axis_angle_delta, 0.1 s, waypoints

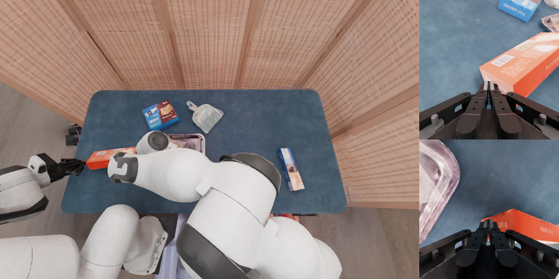R 342 349 59, 3 53 -85, -68 63 37, 1. L 275 603 60, 59 -37 -72, -39 -91 15, 1. Camera 167 -15 861, 34 5 -94, 12 -99 0

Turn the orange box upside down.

right position: -0.5 -0.1 -0.7; rotation: 0.53 -0.85 -0.07 1.7; gripper: 0.0
left position: -0.1 -0.5 -0.6; rotation: 0.13 -0.99 0.04 2.1; gripper: 0.0
